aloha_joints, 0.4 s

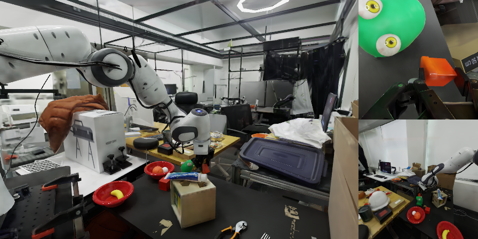R joints 4 73 0 -68 35 157 64, 791 75 94, 31 25 -92, 95 -6 30, 45. Camera 205 -571 519, 55 82 -19, 83 -56 -2
[0.076, 1.276, 0.000, -1.186, 0.604, 2.749, 1.119, 0.51]

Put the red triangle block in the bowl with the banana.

[0.085, 1.134, -0.024, -1.309, 0.585, 2.712, 1.102, 0.06]
